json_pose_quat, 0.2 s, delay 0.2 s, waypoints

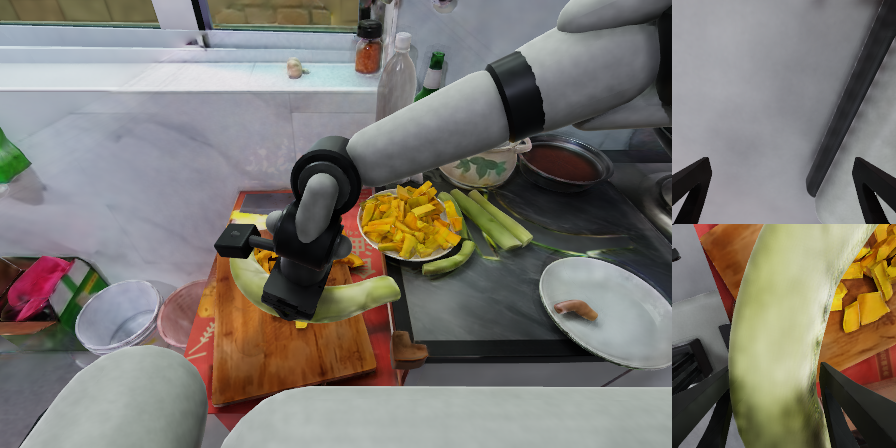R 321 122 90, 7 23 -97, 96 -27 0, 51. L 61 380 -385, 0 0 -100, 25 -97 0, 89. Base. Camera 64 61 508, 70 0 -71, 0 -100 0
{"right": {"position": [0.321, 0.122, 0.090], "rotation": [0.070, -0.791, -0.600, -0.097], "gripper": 0.051}, "left": {"position": [0.061, 0.380, -0.385], "rotation": [0.001, -0.992, -0.129, 0.000], "gripper": 0.089}, "base": [0.000, 0.000, 0.000]}

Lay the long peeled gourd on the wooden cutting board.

{"right": {"position": [0.319, 0.148, 0.056], "rotation": [0.080, -0.787, -0.603, -0.098], "gripper": 0.009}, "left": {"rotation": [-0.003, -0.991, -0.131, -0.002]}}
